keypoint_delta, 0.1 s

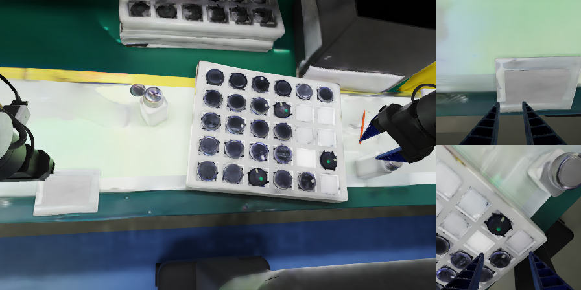R 472 558 184, 0 100 0, 66 0 -75, 52. L -257 661 106, 1 100 0, 100 -1 6, 28. Camera 739, 19 94 28, 98 -19 0

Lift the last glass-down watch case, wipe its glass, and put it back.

R500500500498500503503500496 L500451509502500501493500501
